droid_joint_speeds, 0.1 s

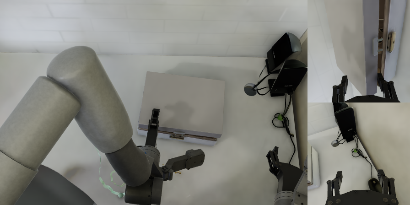R joints -8 20 -2 -124 29 60 -12, 467 -223 213, 80 11 -59, 14 -99 0, 72. L joints -95 -2 144 -108 -130 24 79, 398 113 113, 70 30 -64, -59 -25 -77, 62. Camera 156 -27 1119, 27 16 -95, 51 -86 0

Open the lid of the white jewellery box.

[0.00, 0.00, 0.00, 0.00, 0.00, 0.00, 0.00, 0.00, 0.02, 0.00, 0.00, 0.00, 0.01, 0.00, 0.01, 0.15]
